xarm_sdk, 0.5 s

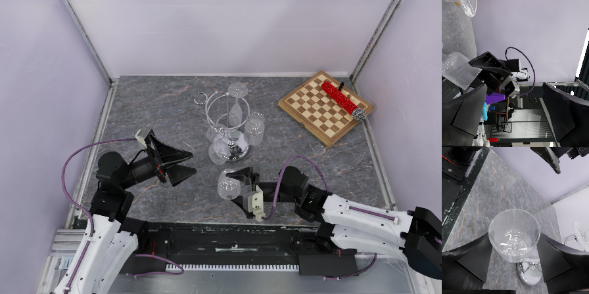R 128 5 192, 6 99 -15, 74 5 67, 67. L 151 114 312, 45 -89 0, 0 0 100, 90. Camera -167 9 952, 50 3 -87, 1 -100 -3
right.set_servo_cartesian([128.3, 5.1, 192.1, 102.4, -46.7, 167.2])
right.set_gripper_position(640)
left.set_servo_cartesian([151.4, 114.0, 312.2, 90.0, 0.2, 26.8])
left.set_gripper_position(850)

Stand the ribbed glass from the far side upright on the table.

right.set_servo_cartesian([135.8, -14.7, 139.9, 154.9, -82.4, 104.3])
right.set_gripper_position(533)
left.set_servo_cartesian([151.8, 114.3, 309.4, 90.6, 0.9, 26.9])
